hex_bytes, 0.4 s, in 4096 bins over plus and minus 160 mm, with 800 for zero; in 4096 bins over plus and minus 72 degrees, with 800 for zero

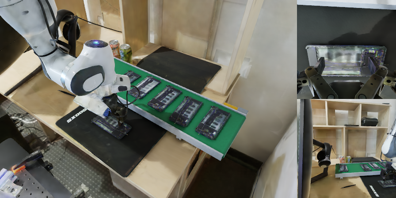R -155 625 563, 1 100 0, 81 -1 -58, 88. Camera 646, -1 67 74, 100 1 0

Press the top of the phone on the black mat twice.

8018028007FE7F67F9000
